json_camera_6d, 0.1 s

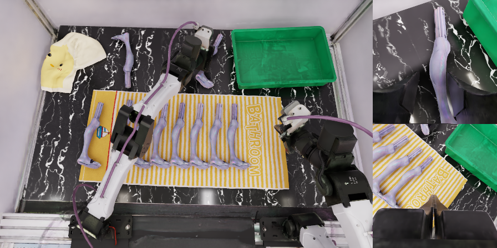R 262 9 742, -43 -55 72, 79 -62 0, 0. L 68 -260 1011, 44 -54 71, 88 41 -24, 51. Camera 911, 1 -31 -95
{"right": {"position": [0.262, 0.009, 0.742], "rotation": [-0.442, -0.567, -0.695, 0.787, -0.617, 0.003], "gripper": 0.000}, "left": {"position": [0.068, -0.260, 1.011], "rotation": [0.163, -0.733, -0.660, 0.881, 0.409, -0.236], "gripper": 0.051}}

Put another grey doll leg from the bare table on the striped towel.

{"right": {"position": [0.262, 0.009, 0.742], "rotation": [-0.441, -0.568, -0.695, 0.788, -0.616, 0.003], "gripper": 0.000}, "left": {"position": [0.078, -0.269, 1.015], "rotation": [0.166, -0.700, -0.694, 0.877, 0.427, -0.221], "gripper": 0.052}}
